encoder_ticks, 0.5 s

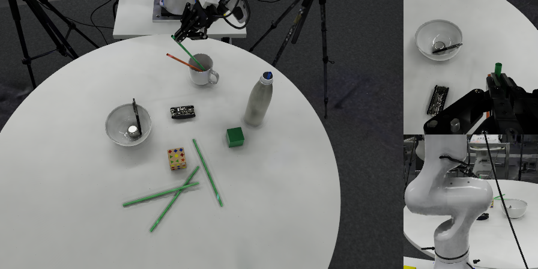R joints 15 -4 9 -135 -50 110 -60, 472 26 266, 18 -73 -66, -94 -33 12, 7. Camera 1081 95 828, -45 0 -89, 1 100 -1
2217,2005,2156,509,1474,3301,1366,7

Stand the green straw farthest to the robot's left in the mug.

2216,2041,2158,506,1458,3323,1401,7
